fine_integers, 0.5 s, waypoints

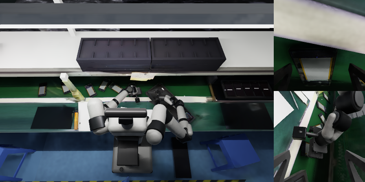R 326 -165 193, 24 90 -36, 60 16 79, 89. L 446 -26 21, 26 9 -96, -28 96 1, 88. Camera -199 -39 1317, 46 -1 -89, -1 -100 1
32584,-16521,19260,-9914,-22549,-16663,8924,44611,-2623,2105,-4033,28343,786,8843

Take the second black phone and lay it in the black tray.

32594,-16525,19268,-9912,-22553,-16662,8839,45002,-2924,2398,-4139,28217,622,8962
